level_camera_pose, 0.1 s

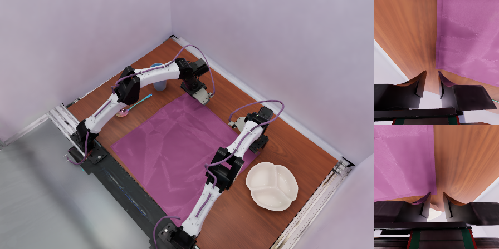R 317 1161 563, 13 98 13, 74 -18 65, 32. L 23 1153 894, 24 95 19, -71 30 -64, 30. Camera 1192, 0 86 51, 100 0 0
R579790391513598513574482565032 L506788473524595519429530436030

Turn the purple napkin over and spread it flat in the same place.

R581794390514598511574482565032 L506794474521596520429529436030
